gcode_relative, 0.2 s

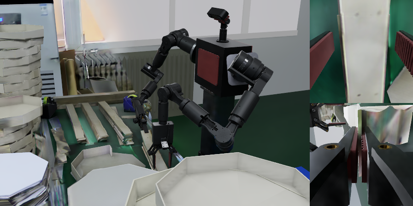R 360 -54 76, 12 97 -20, -3 -20 -98, 3. L 410 326 75, 1 0 -100, 99 -12 1, 68. Camera 938 1678 920, -32 -88 -34, -94 34 0

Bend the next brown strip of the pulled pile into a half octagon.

T1 G91 G1 X0.2 Y-0.2 Z7.0 A1.2 B-0.1 C0.1 S0.0
T2 G91 G1 X-0.2 Y0.6 Z1.4 A0.0 B0.0 C0.0 S84.6
